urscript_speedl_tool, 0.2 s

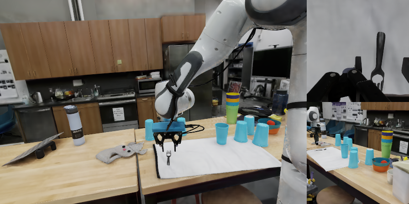R 43 418 656, 1 100 -1, -99 2 13, 55. Camera 494, -2 25 97, 100 9 0

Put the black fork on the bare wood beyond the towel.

speedl(in_tool([0.007, 0.002, 0.076, 0.00, 0.01, -0.01]), a=5)
rq_move(163)
